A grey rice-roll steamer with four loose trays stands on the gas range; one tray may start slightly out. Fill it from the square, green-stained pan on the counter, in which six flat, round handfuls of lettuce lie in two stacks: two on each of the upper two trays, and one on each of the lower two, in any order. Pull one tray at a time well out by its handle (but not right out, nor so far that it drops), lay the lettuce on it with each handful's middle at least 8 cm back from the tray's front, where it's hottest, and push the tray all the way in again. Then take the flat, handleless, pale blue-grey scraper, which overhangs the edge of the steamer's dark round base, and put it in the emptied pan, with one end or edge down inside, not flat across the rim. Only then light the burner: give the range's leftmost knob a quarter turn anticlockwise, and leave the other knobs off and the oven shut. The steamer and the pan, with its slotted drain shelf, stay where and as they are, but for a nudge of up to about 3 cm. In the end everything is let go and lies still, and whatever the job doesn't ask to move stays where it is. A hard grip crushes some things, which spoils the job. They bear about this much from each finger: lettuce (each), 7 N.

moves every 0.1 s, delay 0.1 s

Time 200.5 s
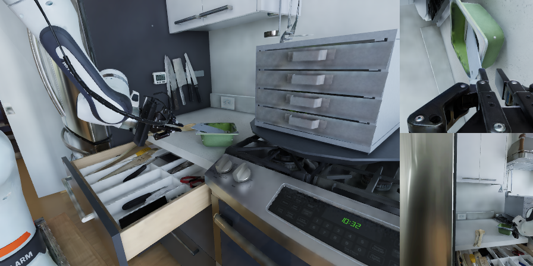C519 R477559442580540544457590496017e402446341

hold
R497491498503502507527
R494483496505505515527
R492476494507507521525
R495470492508507524516
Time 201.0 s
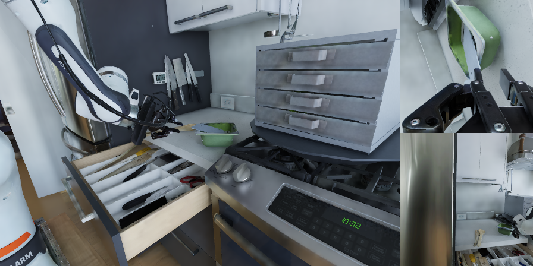C519 R475557441578547542448585501037e400445337

R499471488508508524507
R503475485508509524500
R508483480507510524500
R511490475507511524500
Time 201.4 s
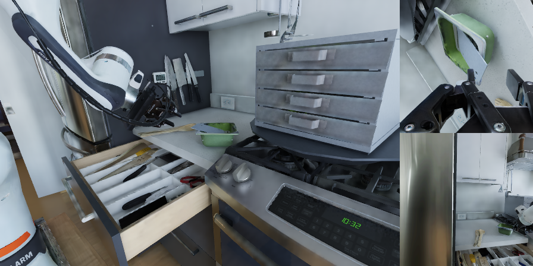C519 R475549437569562538430570514044e396444328

R515497468507512523500
R518501464506512523500
R520502461506513522500
R521502460506513522500
